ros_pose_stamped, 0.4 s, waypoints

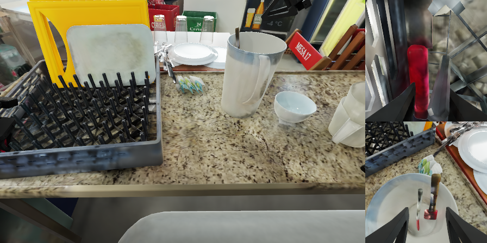R 605 -173 310, 31 66 -68, 90 -43 0, 43. L 367 556 41, -1 22 -98, 9 -97 -22, 30. Base. Camera 63 60 447, 71 -1 -71, -1 -100 1
right_pose: {position: {x: 0.6051, y: -0.1725, z: 0.3103}, orientation: {x: -0.775, y: -0.489, z: -0.338, w: 0.215}}
right_gripper: {position: 0.0435}
left_pose: {position: {x: 0.3674, y: 0.5557, z: 0.0411}, orientation: {x: -0.993, y: -0.047, z: 0.001, w: 0.111}}
left_gripper: {position: 0.0301}
base: {forward: 0.0000, left: 0.0000, turn_left: 0.000}

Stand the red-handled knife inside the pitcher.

right_pose: {position: {x: 0.6018, y: -0.1816, z: 0.3385}, orientation: {x: -0.777, y: -0.487, z: -0.338, w: 0.211}}
right_gripper: {position: 0.0447}
left_pose: {position: {x: 0.3674, y: 0.5554, z: 0.0410}, orientation: {x: -0.993, y: -0.047, z: 0.001, w: 0.110}}
left_gripper: {position: 0.0298}
